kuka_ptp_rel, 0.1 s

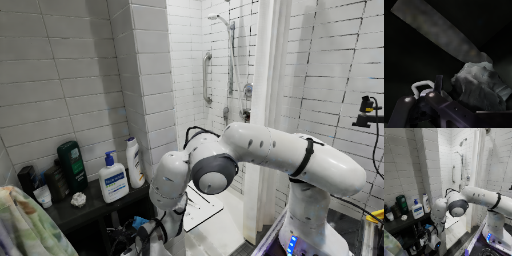R joints 49 70 -8 -90 -130 123 39, 637 383 -104, 97 4 -23, -15 -66 -74, 88. Camera -84 602 639, 67 -66 -34, -71 -70 -4

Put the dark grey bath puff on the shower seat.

PTP_REL {A1 0.10, A2 -0.11, A3 -0.12, A4 -0.08, A5 -0.01, A6 0.28, A7 0.33}
GRIP(87.8)
